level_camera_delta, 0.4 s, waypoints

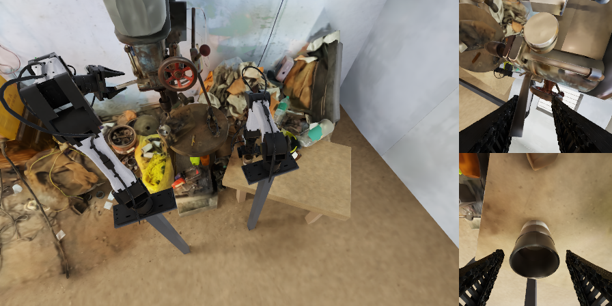R 122 1167 719, 0 100 -1, 99 1 16, 94. L -380 523 638, 73 36 58, 17 -92 36, 50. Camera 1240, 0 84 54, 100 0 0

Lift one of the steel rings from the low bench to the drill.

R500500500 L502493509507502502499
